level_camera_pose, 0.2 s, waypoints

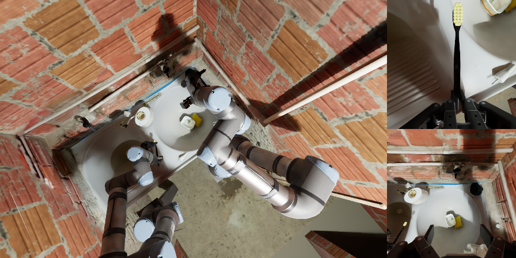R -15 744 295, -27 89 37, 81 0 59, 88. L -250 1113 -16, 16 98 -14, 98 -13 18, 14. Camera 1201, -1 98 18, 100 1 0
R496686324473589537581500559088 L437778246516598486598487518014

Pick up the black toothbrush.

L431778246517598487598484508000
